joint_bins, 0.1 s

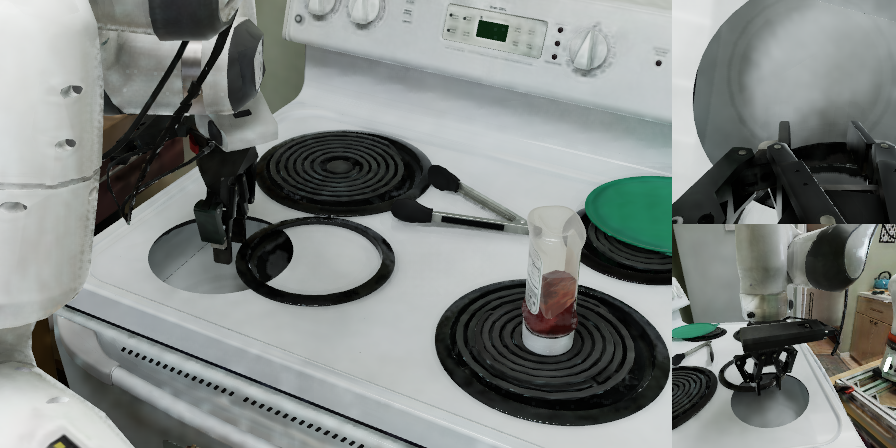R joints 62 14 29 -124 -12 136 104, 559 9 9, -1 1 -100, 100 -10 -1, 45. Camera -429 -316 687, 83 16 -53, 19 -98 0

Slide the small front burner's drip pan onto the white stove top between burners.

128 128 127 128 127 128 130 132
